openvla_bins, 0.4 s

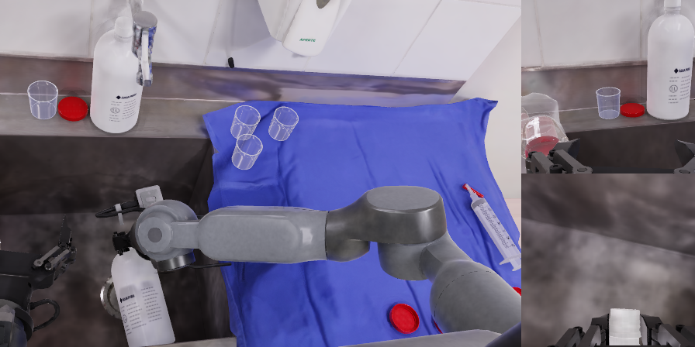R -272 136 1130, -44 16 88, 85 -22 47, 28. L -320 58 780, -12 -64 75, 95 14 27, 89. Camera 1121, 28 -56 -78

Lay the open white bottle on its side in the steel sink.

125 131 134 129 128 128 0 128 128 128 128 128 128 255
